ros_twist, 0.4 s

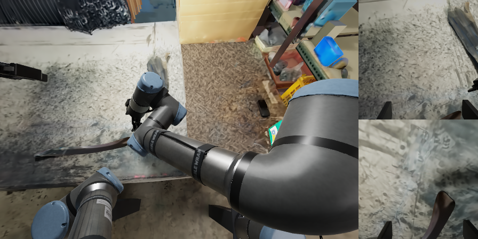R 397 220 119, -7 47 -88, -87 -45 -17, 88. L 378 415 432, 50 2 -86, -1 -100 -3, 87. Camera 103 -35 761, 45 3 -89, 7 -100 0

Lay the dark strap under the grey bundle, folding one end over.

right_twist: {linear: {x: -0.086, y: 0.071, z: -0.082}, angular: {x: -0.04, y: 0.21, z: -0.11}}
right_gripper: {position: 0.088}
left_twist: {linear: {x: 0.000, y: 0.000, z: 0.000}, angular: {x: 0.00, y: 0.00, z: 0.00}}
left_gripper: {position: 0.087}
